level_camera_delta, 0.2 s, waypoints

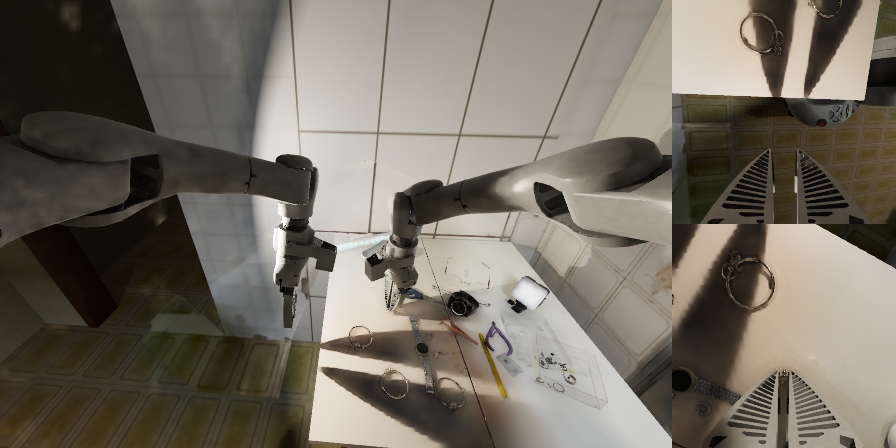R 165 628 538, 0 100 0, -39 0 92, 10. L -109 550 434, -10 97 -22, -2 -23 -97, 29. Base. Camera 648, 0 54 84, 100 -1 0

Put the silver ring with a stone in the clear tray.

R503479498500500500497 L500500500500500500501 B500500500
